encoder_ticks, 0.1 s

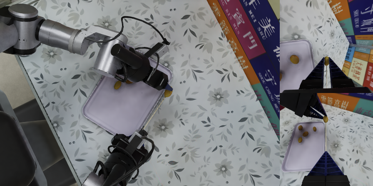R joints 8 -28 17 -136 -22 64 -90, 333 -137 103, 62 36 -70, 49 -87 -1, 1. L joints -41 23 -35 -87 41 53 13, 479 -47 104, 47 -54 -70, 35 -61 71, 17. Camera 352 -67 1307, 3 4 -100, 89 -45 1
2141,1725,2242,503,1801,2780,1029,1,1584,2309,1644,1053,2516,2648,2198,17

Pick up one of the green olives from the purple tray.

2150,1722,2241,504,1801,2764,1024,0,1578,2313,1647,1063,2532,2646,2209,14
